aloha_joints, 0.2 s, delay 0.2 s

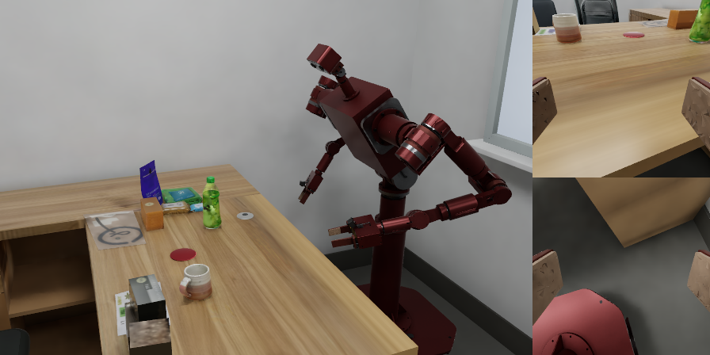R joints 61 -77 -74 -116 39 25 -1, 235 -405 -85, 55 2 -84, -28 -94 -20, 74. L joints 103 89 -74 -119 35 -5 -22, 418 323 89, 93 -29 -21, -29 -96 0, 74. Base. Camera 1097 1691 849, -29 -89 -34, -95 31 0
[1.806, 1.554, -1.290, -2.085, 0.604, -0.087, -0.392, 1.00, 1.064, -1.351, -1.298, -2.032, 0.678, 0.429, -0.025, 1.00, 0.000, 0.000, 0.000]

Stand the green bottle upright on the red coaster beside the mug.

[1.806, 1.554, -1.290, -2.085, 0.604, -0.087, -0.392, 1.00, 1.064, -1.351, -1.298, -2.032, 0.678, 0.429, -0.025, 1.00, 0.020, -0.005, 0.000]
